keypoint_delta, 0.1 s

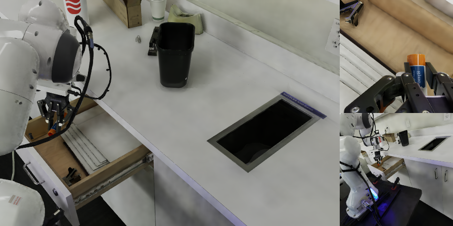R -393 920 980, -17 88 -44, -96 -5 28, 26. Camera 849, 0 66 75, 100 0 0

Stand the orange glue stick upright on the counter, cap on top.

R525453482511502514563512503
